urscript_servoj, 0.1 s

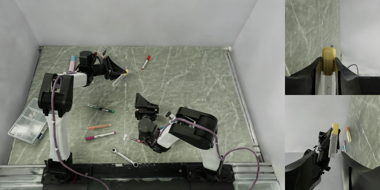R joints 64 114 36 75 69 90, 306 -3 123, 100 -8 -2, -2 -4 -100, 45. L joints -8 127 77 23 57 -58, 471 80 103, 36 -90 -22, -7 -27 96, 23. Camera -180 15 950, 52 -3 -85, -2 -100 3
servoj([1.1255, 1.9885, 0.6236, 1.3131, 1.1977, 1.5719]) # right
rq_move(127) # right
servoj([-0.1409, 2.2194, 1.3428, 0.4081, 1.0033, -1.0140]) # left
rq_move(189) # left

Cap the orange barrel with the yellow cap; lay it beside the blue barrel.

servoj([1.1252, 1.9788, 0.6147, 1.3506, 1.2319, 1.5693]) # right
rq_move(129) # right
servoj([-0.1013, 2.1440, 1.4229, 0.1758, 0.8226, -0.7567]) # left
rq_move(255) # left
